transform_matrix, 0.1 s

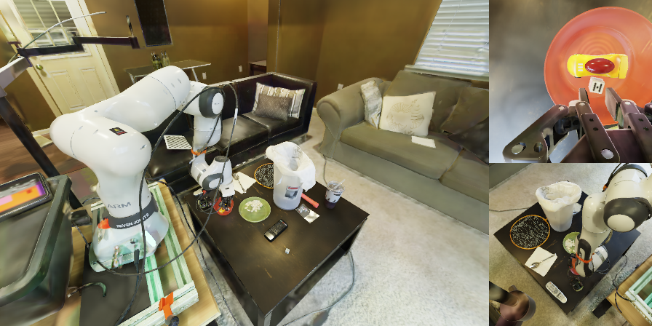R 376 215 41, 0 -1 -100, 84 55 0, 23. Camera 87 -497 907, 40 70 -59, 86 -52 -3
matrix: -0.546 0.838 0.002 0.376 0.838 0.546 -0.007 0.215 -0.007 -0.003 -1.000 0.041; gripper: 0.023

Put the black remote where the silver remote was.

matrix: -0.567 0.824 -0.007 0.373 0.824 0.567 -0.003 0.204 0.002 -0.007 -1.000 0.107; gripper: 0.027
